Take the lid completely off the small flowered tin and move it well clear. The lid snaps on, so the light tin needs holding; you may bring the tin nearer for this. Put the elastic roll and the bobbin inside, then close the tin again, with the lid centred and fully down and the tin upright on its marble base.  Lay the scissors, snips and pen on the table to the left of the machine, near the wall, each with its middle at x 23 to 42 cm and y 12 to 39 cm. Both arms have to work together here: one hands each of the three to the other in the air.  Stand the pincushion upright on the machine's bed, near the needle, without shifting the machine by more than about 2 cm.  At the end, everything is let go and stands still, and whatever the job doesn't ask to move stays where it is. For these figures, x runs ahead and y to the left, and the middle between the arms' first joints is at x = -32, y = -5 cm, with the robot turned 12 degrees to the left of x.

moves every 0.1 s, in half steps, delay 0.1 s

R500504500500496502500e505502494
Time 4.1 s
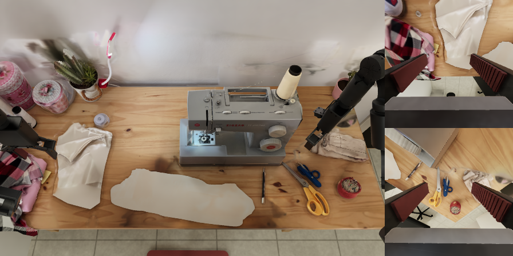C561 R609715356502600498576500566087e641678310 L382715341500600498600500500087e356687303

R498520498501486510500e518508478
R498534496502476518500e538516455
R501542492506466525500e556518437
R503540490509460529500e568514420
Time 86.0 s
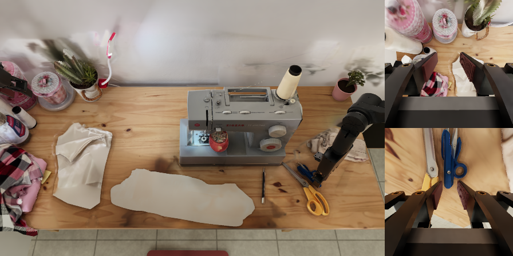C561 R622752332511599487577500564034e657602315 L362695390500596529600500503050e335658310

R504500496
R502500496
R500502498
R500504500
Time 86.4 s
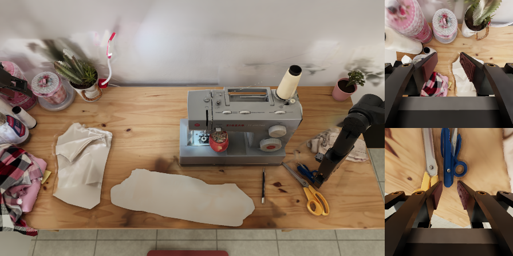C561 R623753331511599487577500564034e657602314 L362695390500596529600500503050e335658310

R502504500
R502504498
R500506498
R500506500
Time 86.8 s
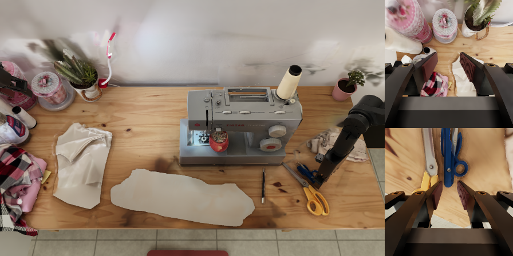C561 R623754331511598487577500564034e657603315 L362695390500596529600500503050e335658310

R500504500
R500504500
R500504500
R500504498
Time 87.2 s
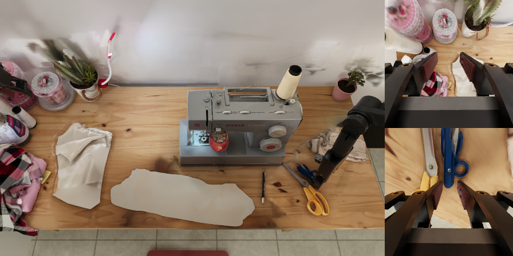C561 R623754331511598486577500564034e657603315 L362695390500596529600500503050e335658310

R500506498
R500506500
R500504500
R500504500
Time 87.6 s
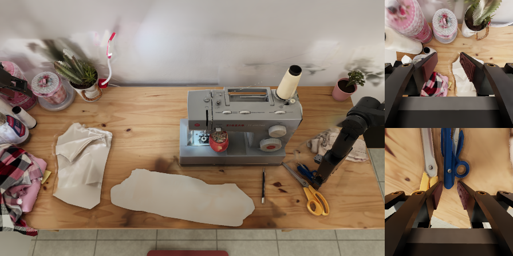C561 R623755331511598486576500564034e656604316 L362695390500596529600500503050e335658310

R500504500
R500504500
R500504500
R502504498
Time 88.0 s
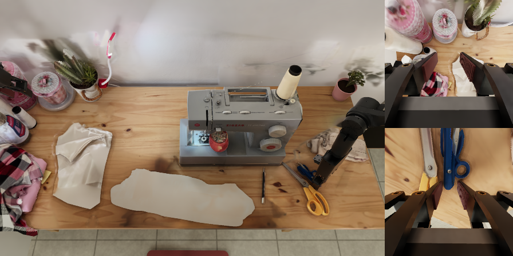C561 R623756331511598486576500565034e656604316 L362695390500596529600500503050e335658310

R500504500
hold
hold
hold
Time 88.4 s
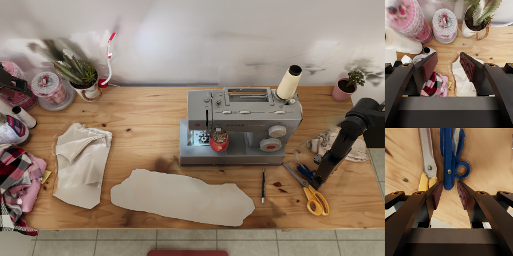C561 R623757331511598486576500565034e656604316 L362695390500596529600500503050e335658310

hold
R502500500500500500466
R500500500500500500466
R500500500500500500477
R500500500500500500478
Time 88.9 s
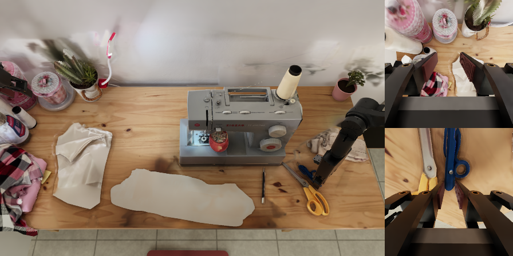C561 R623757331511598486577500564023e656604316 L362695390500596529600500503050e335658310

R500500498500500500478
R498482498
R496466500
R471442489502494500490
R446426479502488500490
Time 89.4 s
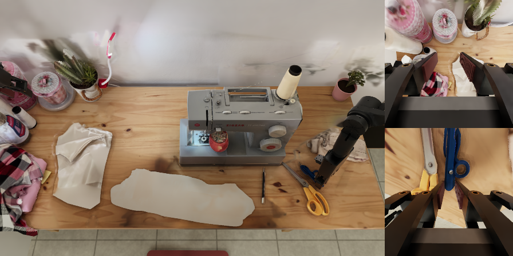C561 R622751328513598486576500565023e656602315 L362695390500596529600500503050e335658310

R424426473500480500490
R408430469500478502490
R402434469500478502490
R404434469502478500490
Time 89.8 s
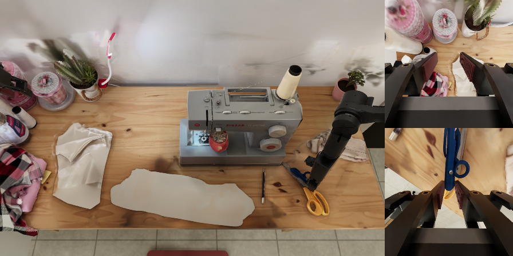C561 R605736322514598488567500575023e652597316 L362695390500596529600500503050e335658310

R404436475502474500490
R401436483500472500490
R399434487500472500490
R399434487500472500490e413464528
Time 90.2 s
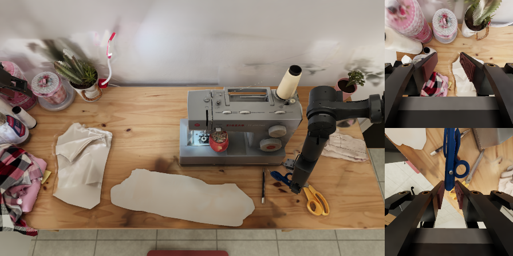C561 R585723318516598491552500586023e639592322 L362695390500596529600500503050e335658310

R399434487500472500490e410460522
R398434491502472500490
R399434489502472502490
R399434487500472500490
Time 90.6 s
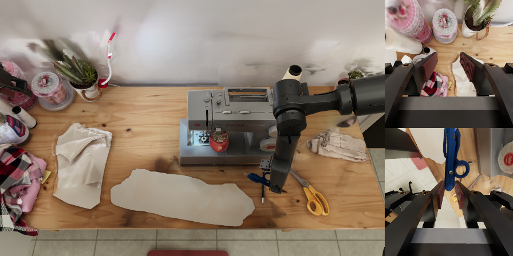C561 R565710315517598494534500594023e621586327 L362695390500596529600500503050e335658310

R403436487500474500490
R407442487500474500490
R435458490500482500490
R457472492502490500490
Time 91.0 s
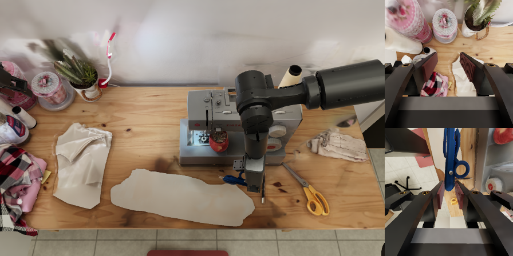C561 R546698313517598497517500599023e607583328 L362695390500596529600500503050e335658310

R480488496
R494496499
hold
hold
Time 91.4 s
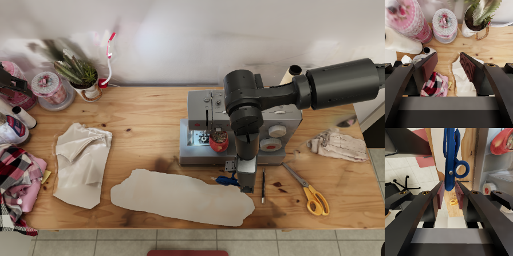C561 R545697313518598498516499599023e603582327 L362695390500596529600500503050e336659311

L537506507502512498500e509504507
L641524521507544493500e534518521
L779538520511584485500e570534543
L700524506509558489500e553524531
L762518472512572483500e571528535
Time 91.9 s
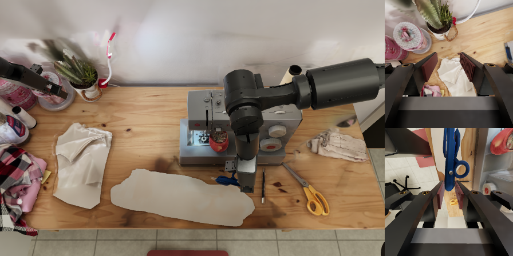C561 R545697313518598498516499599023e603582327 L400699393519593531593494463050e346663316

L910510405522616474500e616536551
L797502413514580479500e587524536
L778484359514580475500e590520528
L697484394512560483500e564512520
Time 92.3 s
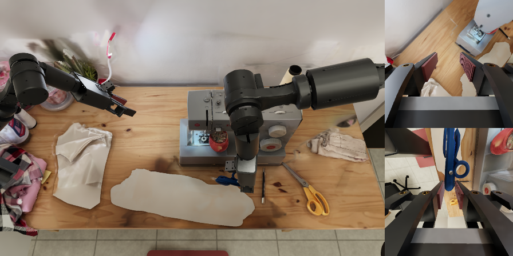C561 R545697313518598498516499599023e603582327 L465700375550584520549492413050e362668322

L734470317512574475500e588512522
L661476368512554481500e561508514
L670466313508562477500e577508513
L675456277513572473500e589506512
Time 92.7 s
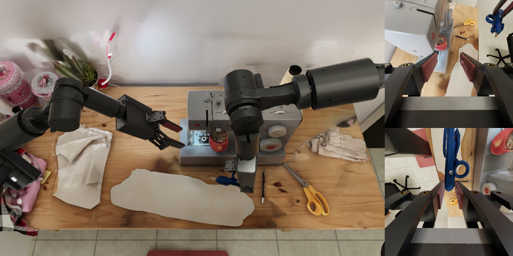C561 R545697313518598498516499599023e603582327 L503695342567574500505496400050e377670326

L630462307508554479500e574502509
L546486420503520492500e530502503
L510498483
hold
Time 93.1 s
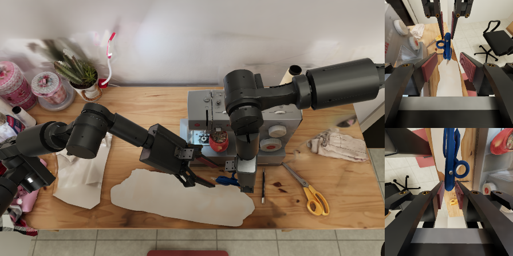C561 R545697313518598498516499599023e603582327 L520690317572568485480499402050e387671327

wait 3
L516514501e508506497
L542542498e525516490
L549550494e529518489
L527528494e517510494
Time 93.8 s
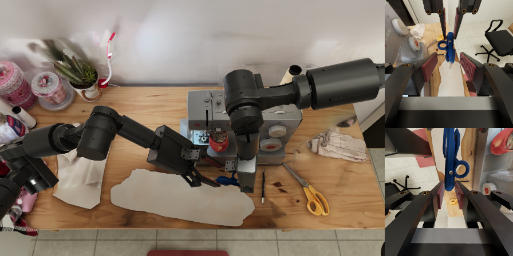C561 R545697313518598498516499599023e603582327 L526696318572568486480500402050e389672326

L506506497
hold
hold
hold
L500500500500500500460
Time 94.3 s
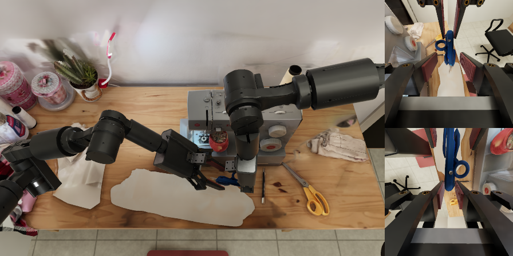C561 R545697313518598498516499599023e603582327 L527697317572568485480500402050e391673326

L500500500500500500460
L500500500500500500461
L500500500500500500477
L500500500500500500477
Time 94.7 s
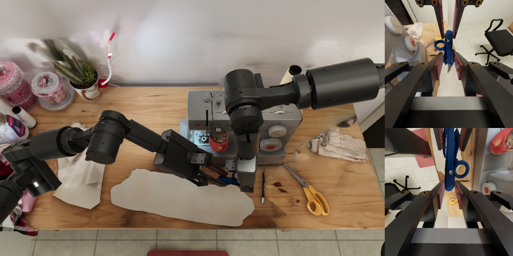C561 R545697313518598498516499599023e603582327 L527697317572568485480500402025e391673326

L500500500500500500477
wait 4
R500500500498498500533
R500500500500500500533
R500500498500500500530
R500500500500500500511
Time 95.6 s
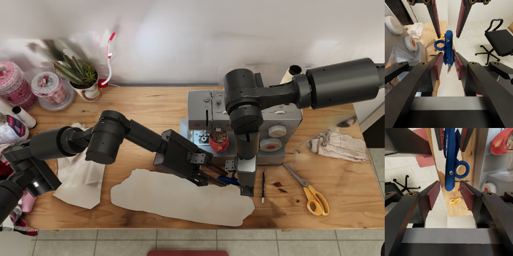C561 R545696313518598498515499599054e603582327 L527697317572568485480500402025e391673326

hold
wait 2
R502488500
R502476500
R514456503
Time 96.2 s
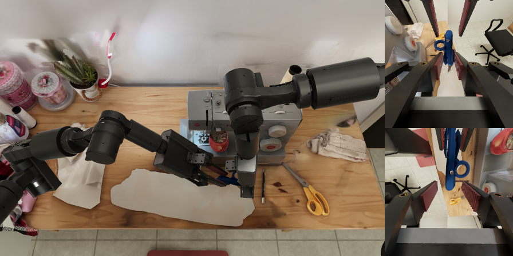C561 R545694313518598498515500599054e605581326 L527697317572568485480500402025e391673326

R526440506
R524454506
R518470504
R510486501
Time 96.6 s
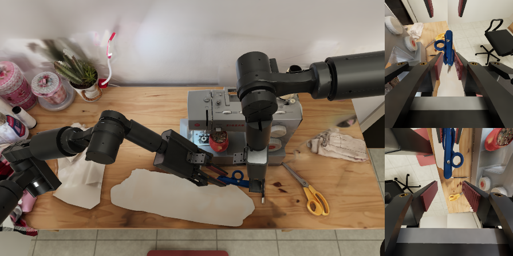C561 R550685314518598498515500599054e610578324 L527697317572568485480500402025e391673326

R502496500
hold
hold
L482516520494494499490e474508494
L433554570478478500490e414524474
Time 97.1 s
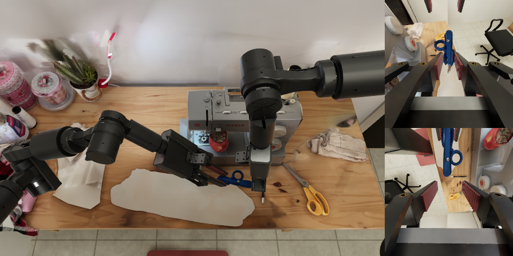C561 R550685314518598498515499599054e611578324 L526697318572567485481498402025e385674323

L364598622464458501490e348530446
L299632654458442502490e303520417
L265636647461438504490e304496402
L276614616471444507490e338474407
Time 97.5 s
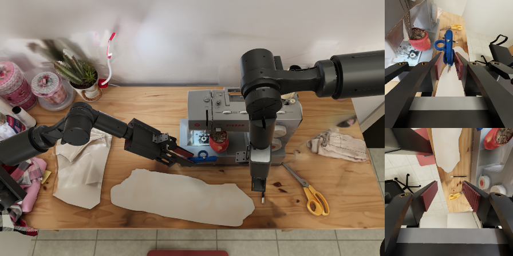C561 R550685314518598498515499599054e611578324 L491720346576565494516472405025e359677312

L339574571483464506490e397472436
L427532529494486503490e456484472
L483506506
hold
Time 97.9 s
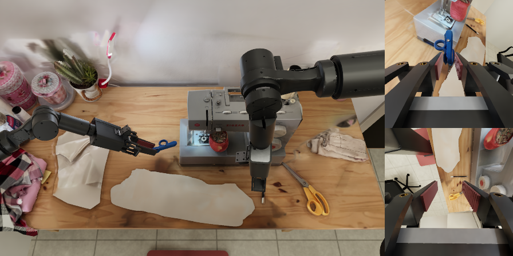C561 R550685314518598498515499599054e611578324 L470730355574567501532466412025e341674302

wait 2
L496508522502496500490e502500502
L485528577508486503490e507502507
L463552643516474505490e515504511
L438570693521466508490e521506516
